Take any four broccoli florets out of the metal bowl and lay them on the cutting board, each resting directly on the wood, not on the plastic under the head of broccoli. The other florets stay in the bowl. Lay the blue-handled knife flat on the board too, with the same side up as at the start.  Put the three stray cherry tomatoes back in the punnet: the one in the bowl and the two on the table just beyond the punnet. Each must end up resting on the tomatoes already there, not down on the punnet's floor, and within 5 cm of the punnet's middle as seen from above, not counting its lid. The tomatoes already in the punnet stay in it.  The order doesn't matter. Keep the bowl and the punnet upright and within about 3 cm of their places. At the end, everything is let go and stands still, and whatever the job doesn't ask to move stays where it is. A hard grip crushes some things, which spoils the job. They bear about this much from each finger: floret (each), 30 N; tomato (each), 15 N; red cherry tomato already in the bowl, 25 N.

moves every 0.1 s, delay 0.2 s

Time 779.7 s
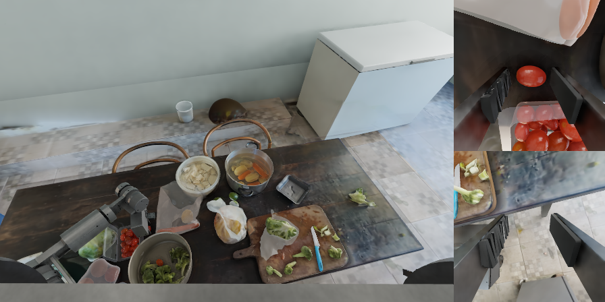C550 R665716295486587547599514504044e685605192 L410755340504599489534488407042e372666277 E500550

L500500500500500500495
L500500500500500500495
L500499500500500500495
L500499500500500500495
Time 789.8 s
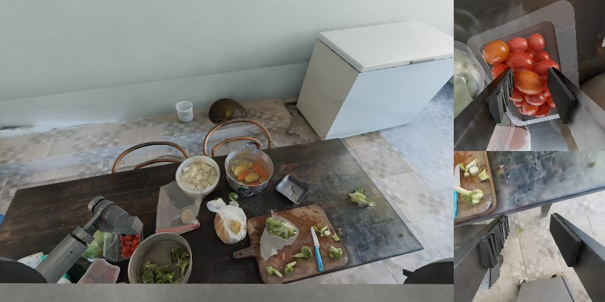C550 R665716295486587547599514504044e685605192 L394744330499600500600501495037e370668253 E500550

L501467501500500500524
L502459501500500499524
L502457502501500499506
L501459503
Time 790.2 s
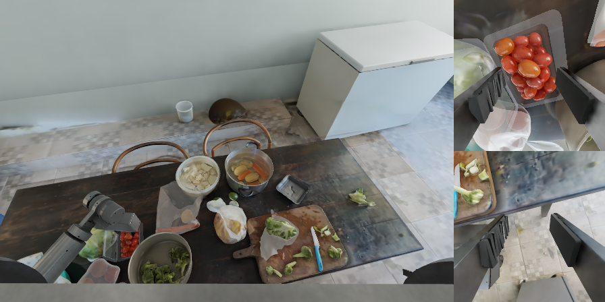C550 R665716295486587547599514504044e685605192 L394731329500600499600500495060e371668255 E500550

L502470502
L502479502
L501489501
L501497501
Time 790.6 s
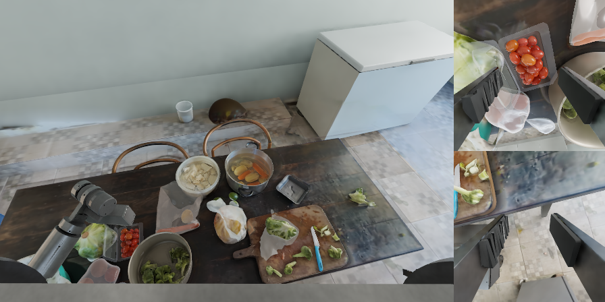C550 R665716295486587547599514504044e685605192 L395717330500600500600500495060e372669258 E500550

hold
hold
hold
hold
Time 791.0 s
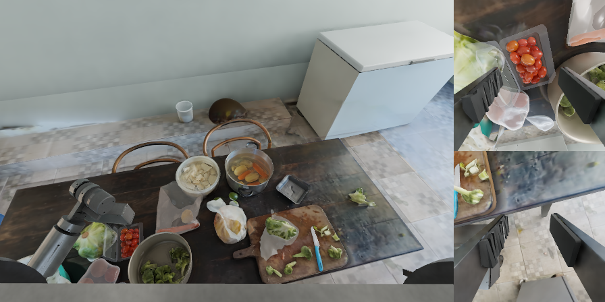C550 R665716295486587547599514504044e685605192 L395717330500600500600500495060e373669258 E500550

hold
hold
hold
hold
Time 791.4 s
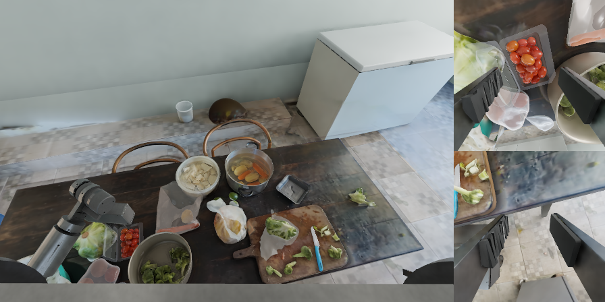C550 R665716295486587547599514504044e685605192 L395717330500600500600500495060e373669258 E500550

hold
hold
hold
hold
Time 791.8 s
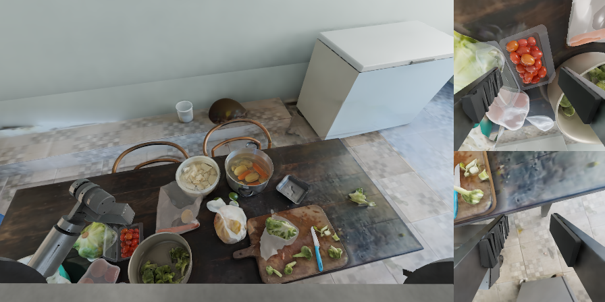C550 R665716295486587547599514504044e685605192 L395717330500600500600500495060e373669258 E500550

done
